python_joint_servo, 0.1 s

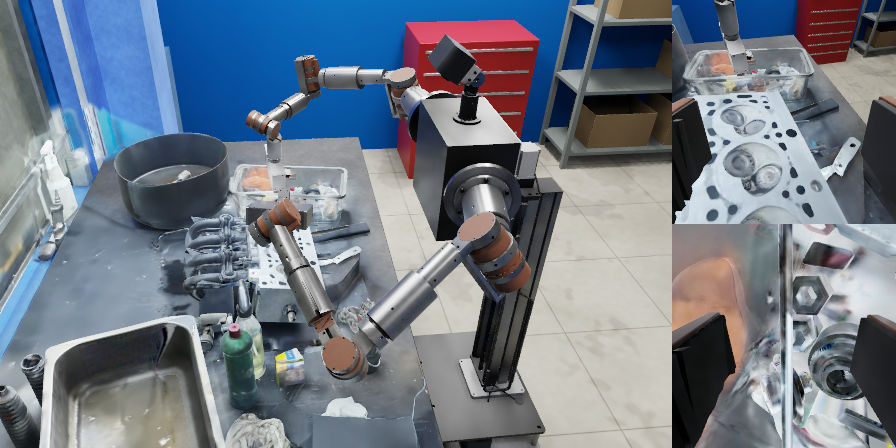R joints -17 43 15 -92 66 107 -136, 461 -454 70, 3 -36 -93, -16 92 -36, 52. L joints -144 -57 138 -106 -107 56 41, 419 82 325, -23 -91 -35, -97 24 0, 64. Camera 426 1314 1107, -8 -82 -56, -99 10 0
right.servo_j([-0.304, 0.751, 0.254, -1.610, 1.144, 1.867, -2.369])
right.gripper.move(0.052)
left.servo_j([-2.509, -0.986, 2.412, -1.844, -1.868, 0.978, 0.715])
left.gripper.move(0.064)

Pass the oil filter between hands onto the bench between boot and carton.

right.servo_j([-0.303, 0.751, 0.331, -1.464, 1.279, 1.887, -2.376])
left.servo_j([-2.513, -0.989, 2.419, -1.852, -1.862, 0.970, 0.701])
